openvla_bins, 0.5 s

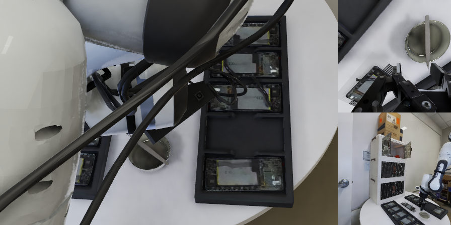R -45 19 950, 0 44 90, -77 58 -28, 56. Camera 864, -12 -54 -83

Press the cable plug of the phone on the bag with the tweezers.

127 142 126 129 118 117 157
